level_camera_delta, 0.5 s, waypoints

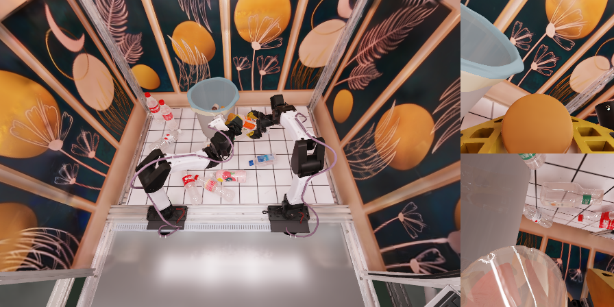R 72 735 601, -82 55 15, 0 26 -96, 80. L 0 648 584, 25 -7 96, 70 -67 -23, 38. Camera 954, -2 86 51, 100 3 0

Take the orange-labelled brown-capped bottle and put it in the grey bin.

R550459473496495501501 L482456495500506526495
